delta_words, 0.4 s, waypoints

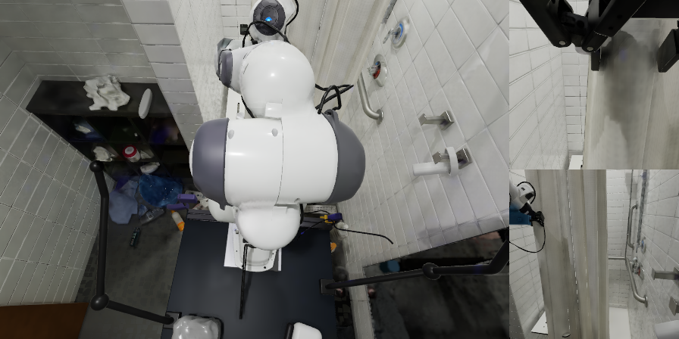R 24 508 786, -2 61 79, 100 2 1, 57. Camera 1390, 0 89 46, 100 0 0

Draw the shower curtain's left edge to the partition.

R left 65 up 1 away 3 ccw 1 tipright 2 close 40
